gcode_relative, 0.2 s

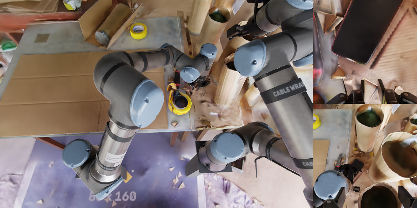R 375 -366 430, 50 -1 -87, 2 -100 2, 88. L 395 -264 35, 0 0 -100, -16 -99 0, 25. Camera -159 -20 928, 45 -1 -89, -4 -100 -1

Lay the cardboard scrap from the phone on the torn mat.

T2 G91 G1 X0.3 Y-0.2 Z-8.4 A0.0 B0.0 C0.0 S0.0
